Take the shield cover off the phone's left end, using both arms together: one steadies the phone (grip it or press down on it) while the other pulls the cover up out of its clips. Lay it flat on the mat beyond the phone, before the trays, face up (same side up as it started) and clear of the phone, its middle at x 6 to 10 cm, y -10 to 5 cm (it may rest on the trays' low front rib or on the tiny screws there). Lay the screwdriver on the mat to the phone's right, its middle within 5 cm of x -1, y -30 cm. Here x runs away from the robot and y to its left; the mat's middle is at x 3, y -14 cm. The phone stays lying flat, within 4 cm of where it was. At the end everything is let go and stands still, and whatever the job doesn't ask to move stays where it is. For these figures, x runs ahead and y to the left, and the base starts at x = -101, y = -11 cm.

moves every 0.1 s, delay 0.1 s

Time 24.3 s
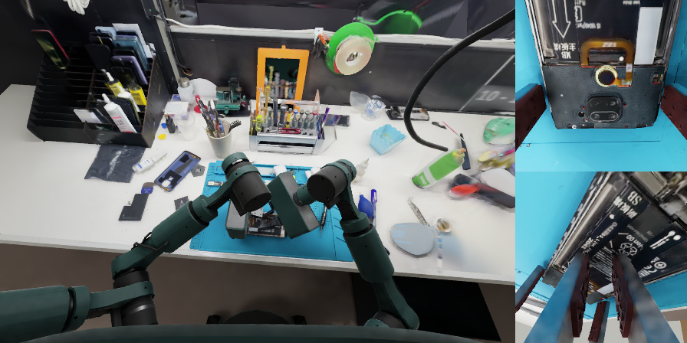C557 R506656310452587499544524413013e562624247 L490658310499600500489499401071e440618266 E500557

Le503501495
hold
hold
L500501500
L500502500
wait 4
L501501500
L500502500
hold
hold
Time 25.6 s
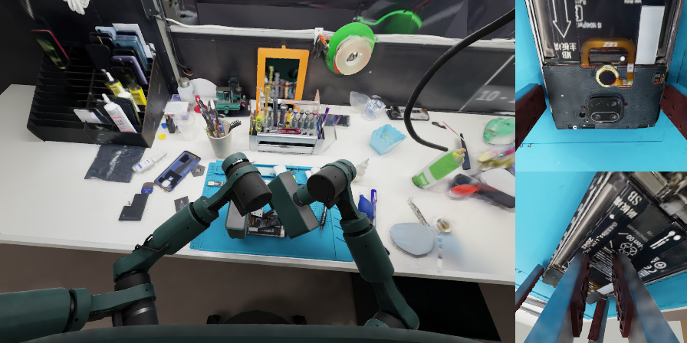C557 R506656310452588499544524413013e562624247 L490658310499600500488500401071e441618266 E500557

hold
hold
L501501500
L501502500
L501502500
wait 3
L500501500500499499479
L501501500500500499479
L499503498500499500485
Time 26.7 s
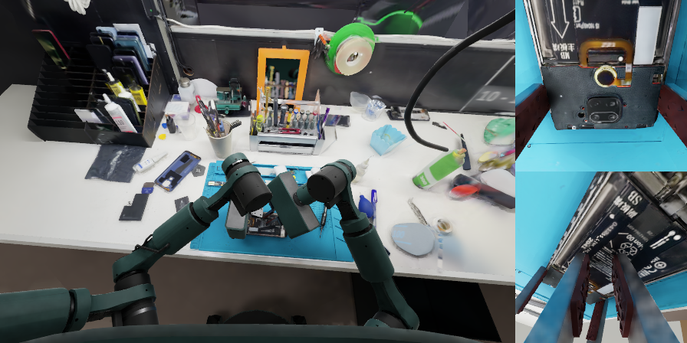C557 R506656310452588499544524413013e562624247 L490658310500600500488500401066e440618265 E500557

L500500499500499500485
L500501500500499500485
L500498500
L500496500
L500493500
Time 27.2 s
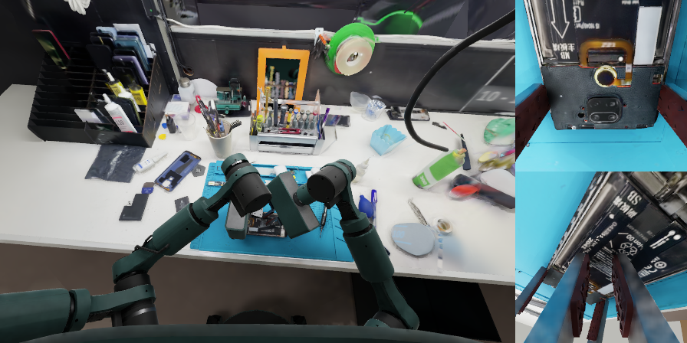C557 R506656310451587499544524414013e562624247 L490658310500600500489500401066e441618265 E500557

L500490500
L500485500
L500480500
R502502499 L501487500e508496498
L500497500e506499495
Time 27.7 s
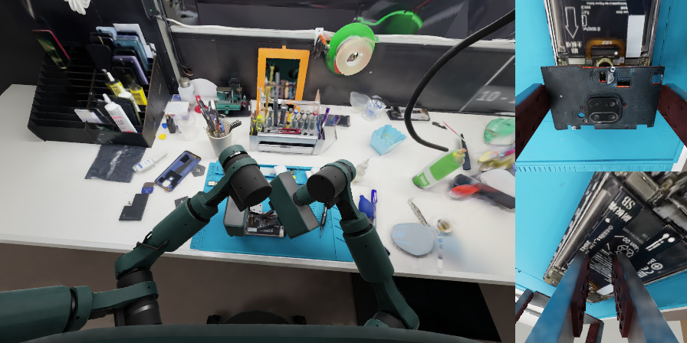C557 R506656310451587499544524413013e562624247 L489650310500600500489500401066e442616266 E500557

hold
hold
hold
hold
R504489500 L497500512
R507478500 L494500524
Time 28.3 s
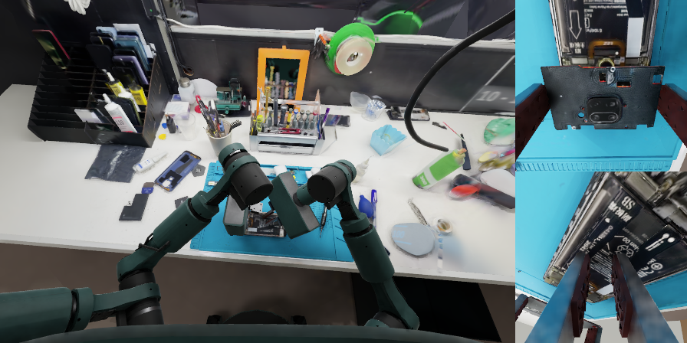C557 R507655309452588498545523414013e562624249 L489651311499600499489499401066e444614268 E500557

R521463503 L497498537500499500490
R535452504 L501498545
R535451513 L510501545500498499490
R530452521 L519505542
R517464523 L514510525
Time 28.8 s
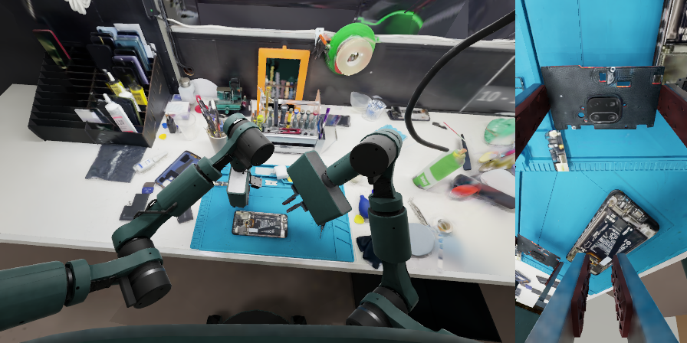C557 R522633314452588498545523413013e563620259 L492653333500600499492499400066e444605278 E500557

R507475521 L505514510
R502488511 L500514502
R500496503 L500508500
L501504500500500500514
L500501500500500500512
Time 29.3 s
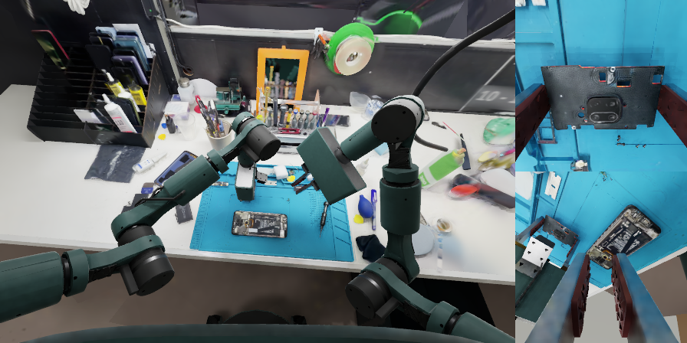C557 R524626320452588499544524414013e564615268 L494657335500600499492499400072e445600281 E500557

L500501500500500500505
hold
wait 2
L500490500
L500480500
L494469498
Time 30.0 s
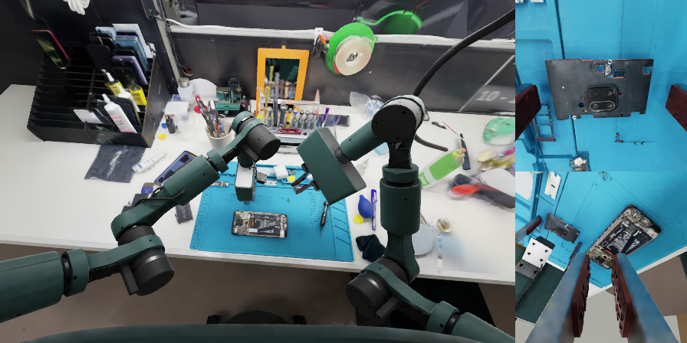C557 R524626320452588499544524414013e564615268 L493654335500600499492499400078e445600281 E500557

L488462495
L481468492
L475475489
L484489493
L496499498
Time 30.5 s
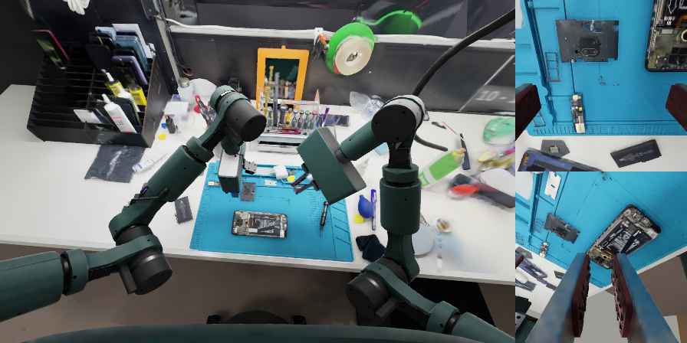C557 R524626320452588499544524414013e564615268 L485638332501600500492500400078e444601281 E500557

hold
hold
hold
hold
hold
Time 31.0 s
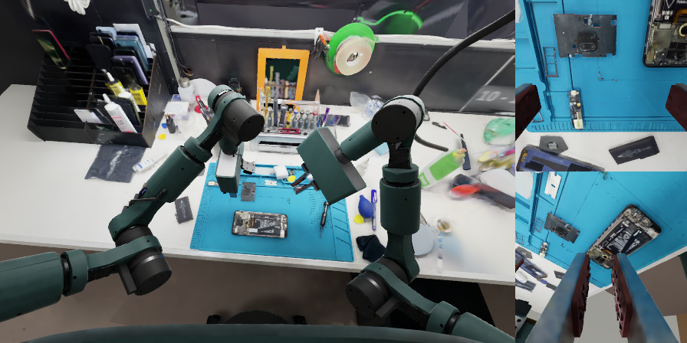C557 R524626320452588499544524414013e564615268 L485638332500600500492500400078e443602281 E500557

hold
hold
hold
hold
hold
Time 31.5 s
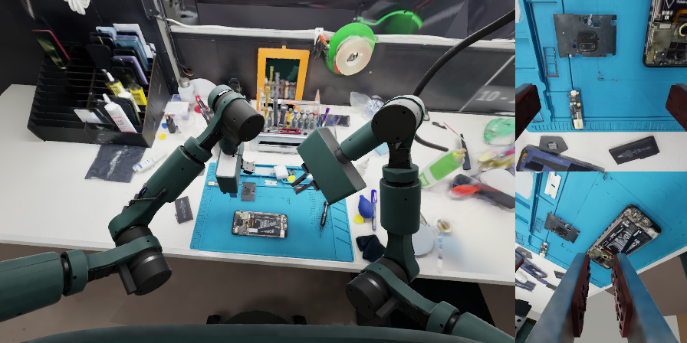C557 R524626320452588499544524414013e564615268 L485638332500600500492500400078e443602281 E500557

hold
hold
hold
hold
hold
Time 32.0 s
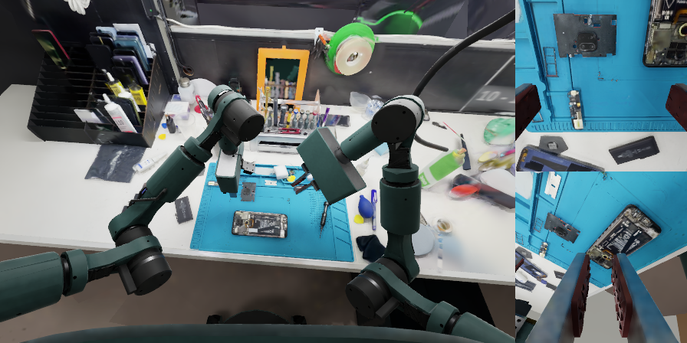C557 R524626320452588499544524414013e564615268 L485638332500600500492500400078e443602281 E500557

done
